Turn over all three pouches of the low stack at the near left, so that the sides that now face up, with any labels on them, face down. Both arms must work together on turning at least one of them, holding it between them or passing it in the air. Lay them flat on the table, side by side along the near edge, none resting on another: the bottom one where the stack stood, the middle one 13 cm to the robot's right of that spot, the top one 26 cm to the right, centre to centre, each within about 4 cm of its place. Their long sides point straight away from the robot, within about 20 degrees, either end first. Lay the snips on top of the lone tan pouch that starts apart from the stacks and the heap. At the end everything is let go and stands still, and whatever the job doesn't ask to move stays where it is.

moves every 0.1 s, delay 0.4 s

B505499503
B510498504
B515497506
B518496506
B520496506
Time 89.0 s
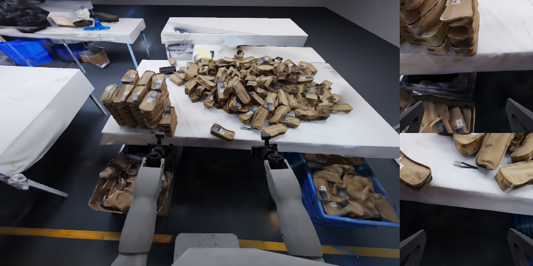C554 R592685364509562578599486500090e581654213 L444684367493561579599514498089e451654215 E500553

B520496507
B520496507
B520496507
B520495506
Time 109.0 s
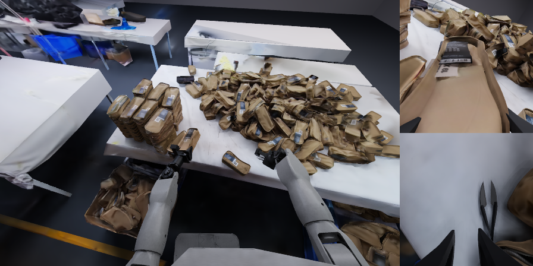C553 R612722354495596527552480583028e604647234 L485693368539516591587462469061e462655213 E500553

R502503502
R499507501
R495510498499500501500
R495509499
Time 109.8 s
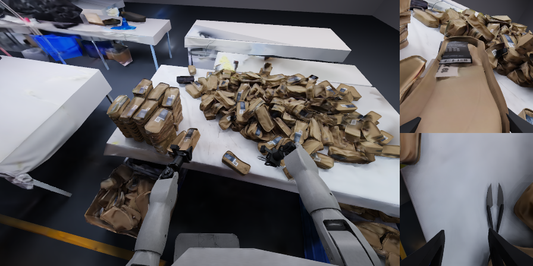C553 R613720354477596513547499588048e609644242 L485693368539516591587462469061e462655213 E500553

hold
hold
hold
R501507504498499496500
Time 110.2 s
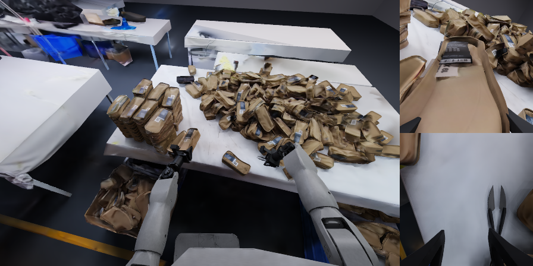C553 R613721354475596513546500589048e608643244 L485693368539516591587462469061e462655213 E500553

R502512509497498493500
R501508509498499494500
R502504510499500496500
R505506508498500495500
R505509506498499495500
R503506506499500496500
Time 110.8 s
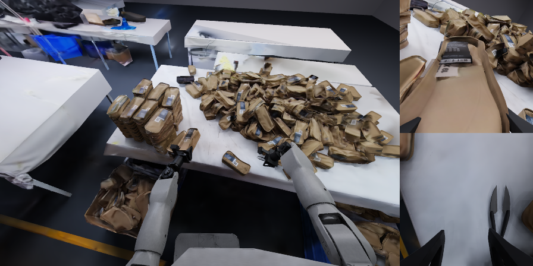C553 R613725355480598509544501590048e607643247 L485693368539516591587462469061e462655213 E500553

R501505504
R500506502
R501508501
R501508500
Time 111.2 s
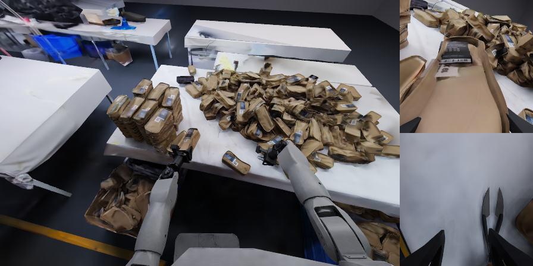C553 R614727358485599507543500590048e606641251 L485693368539516591587462469061e462655213 E500553

R500504501
hold
hold
hold
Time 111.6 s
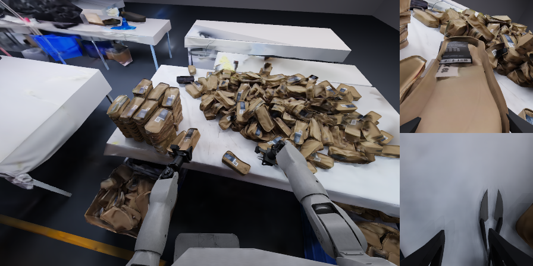C553 R614730358487599507544500590048e605641253 L485693368539516591587462469061e462655213 E500553

hold
hold
R503502501499499499500
R504503501
R503504502
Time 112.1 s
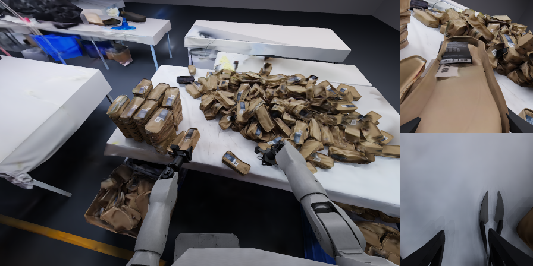C553 R614730359487599506544500590048e604641254 L485693368539516591587462469061e462655213 E500553

R502504501
R501506500
R500506499
R499504500
